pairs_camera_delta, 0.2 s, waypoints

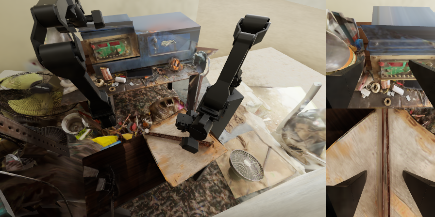R 87 128 601, -42 58 70, 22 -69 69, 67. L -360 -370 630, -23 -13 96, 95 -25 19, 86. Camera 592, -1 -65 -76

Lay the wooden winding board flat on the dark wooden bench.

R: position x=+4 y=-29 z=-28 rotation rx=-0.2 ry=+0.0 rz=+0.0 grip=+17 | L: rotation rx=+0.1 ry=+0.0 rz=+0.0 grip=+1
